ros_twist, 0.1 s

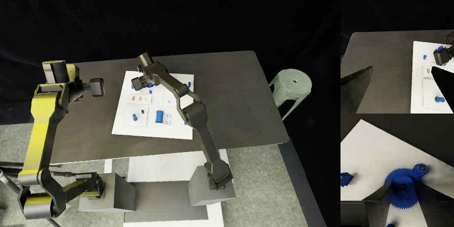R 529 19 32, 51 20 -84, 38 -93 1, 29. L 352 246 265, 75 -1 -66, -2 -100 -1, 86. Camera -115 -49 865, 47 -3 -88, -8 -100 0

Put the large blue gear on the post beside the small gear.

right_twist: {linear: {x: 0.000, y: 0.000, z: 0.000}, angular: {x: 0.00, y: 0.00, z: 0.00}}
right_gripper: {position: 0.049}
left_twist: {linear: {x: 0.000, y: 0.000, z: 0.000}, angular: {x: 0.00, y: 0.00, z: 0.00}}
left_gripper: {position: 0.046}
